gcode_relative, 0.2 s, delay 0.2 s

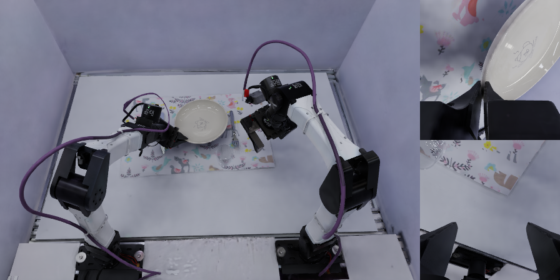R 307 -191 163, 20 12 -97, 50 -86 0, 89. L 383 87 67, 47 -44 -76, 59 -48 65, 6. Camera -164 11 949, 52 -2 -85, -3 -100 1

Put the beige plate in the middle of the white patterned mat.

T1 G91 G1 X0.0 Y0.0 Z0.0 A0.0 B0.0 C0.0 S89.2
T2 G91 G1 X-0.2 Y0.4 Z-4.2 A-0.2 B0.1 C0.1 S0.0
